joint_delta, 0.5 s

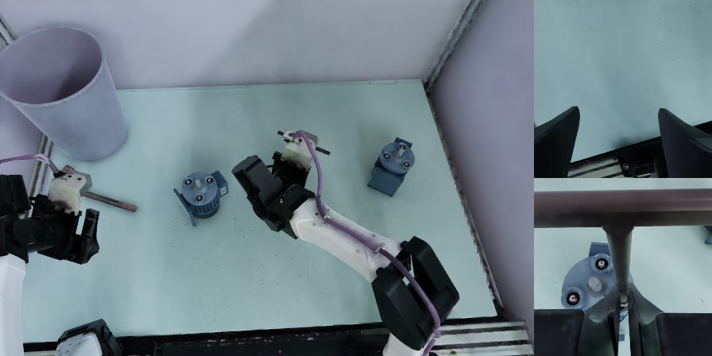R joints 46 106 77 -22 62 46, 399 -92 164, 85 -40 -35, -42 -91 1, 7. L joints 22 59 59 -66 16 33, 199 355 175, 48 -12 -87, -25 -97 0, 70. Camera -41 -21 926, 47 0 -88, 4 -100 2

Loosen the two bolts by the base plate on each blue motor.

R501501500515501500493 L500500500500500500501
